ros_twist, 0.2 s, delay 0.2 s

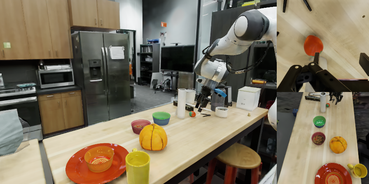R 547 -285 77, 23 25 -94, -74 67 -1, 73. Camera -49 645 463, 78 -57 -24, -59 -81 -2

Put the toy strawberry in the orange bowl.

twist: {linear: {x: 0.022, y: -0.024, z: -0.004}, angular: {x: -0.01, y: 0.00, z: 0.02}}
gripper: {position: 0.073}
